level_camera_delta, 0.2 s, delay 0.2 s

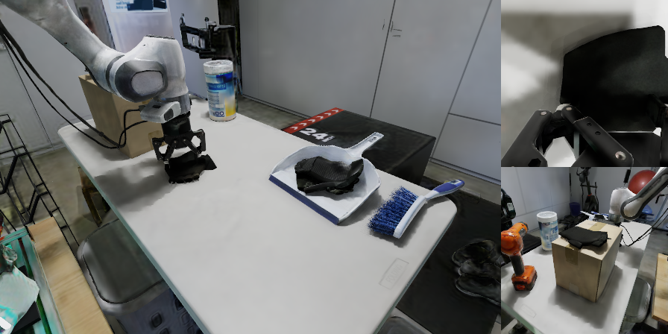R -206 424 676, 0 100 0, 93 0 36, 71. Camera 434, -2 54 84, 100 3 0

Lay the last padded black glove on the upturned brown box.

R498482497498501500459
